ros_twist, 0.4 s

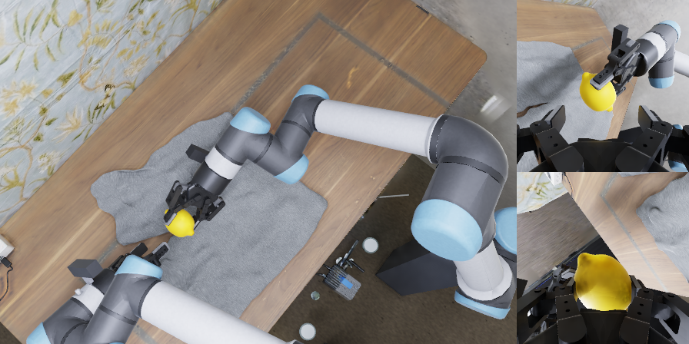R 612 233 245, 2 89 -46, -62 -35 -70, 53. L 610 314 288, 0 -91 -42, -57 -35 74, 85. Camera 338 292 1412, 17 -22 -96, -77 -63 0

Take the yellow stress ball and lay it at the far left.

right_twist: {linear: {x: -0.005, y: 0.011, z: 0.003}, angular: {x: 0.04, y: -0.03, z: 0.04}}
right_gripper: {position: 0.013}
left_twist: {linear: {x: 0.000, y: 0.000, z: 0.000}, angular: {x: 0.00, y: 0.00, z: 0.00}}
left_gripper: {position: 0.085}
